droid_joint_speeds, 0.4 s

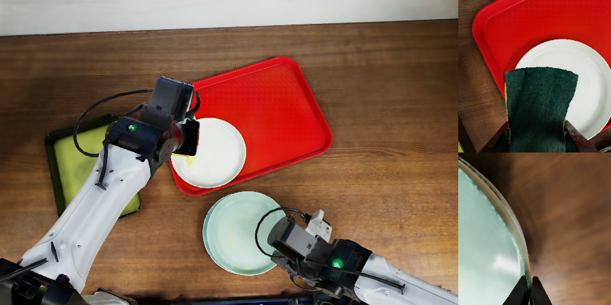R joints 54 58 24 -38 2 91, 117 -93 43, 20 23 -95, -54 -78 -31, 3. L joints -24 88 73 -47 -7 -11, 354 116 181, 47 -8 -88, -17 -99 0, 35. Camera 26 25 889, 37 -1 -93, -4 -100 0

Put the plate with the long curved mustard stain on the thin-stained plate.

[0.00, 0.04, -0.07, 0.12, 0.00, 0.00, 1.00, 0.00, 0.00, 0.00, 0.00, 0.00, 0.00, 0.69]
